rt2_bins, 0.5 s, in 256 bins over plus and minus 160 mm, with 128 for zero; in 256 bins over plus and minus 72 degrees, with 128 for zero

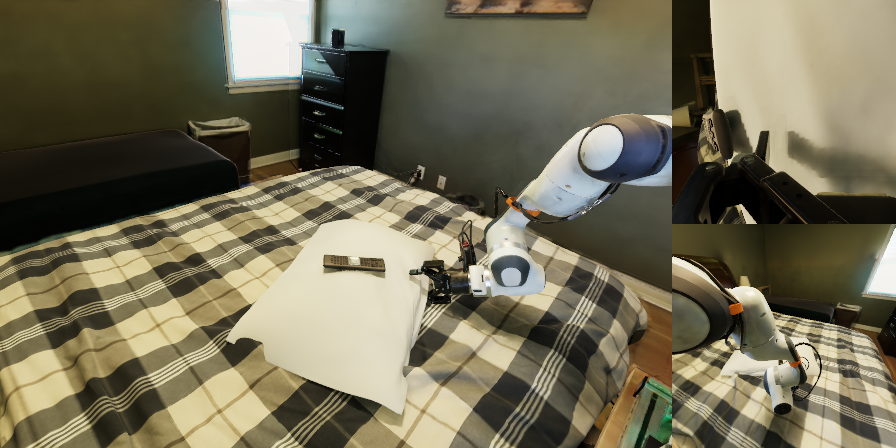R 620 -154 91, 80 48 -37, -31 -19 -93, 82. Camera 195 559 758, 64 -57 -51, -64 -77 6

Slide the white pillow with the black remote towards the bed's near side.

0 128 128 128 128 128 127 173
